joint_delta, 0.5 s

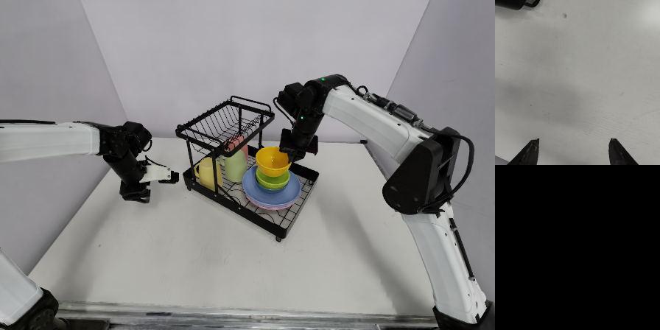R joints 33 134 140 -82 3 43, 420 -127 173, 23 9 -97, 14 98 12, 5. L joints -16 98 69 -47 -4 62, 349 316 92, 25 1 -97, -95 -22 -24, 59. Camera -90 4 591, 76 0 -66, 2 -100 1

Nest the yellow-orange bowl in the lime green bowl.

R499488446539499498495 L500500500500500500501
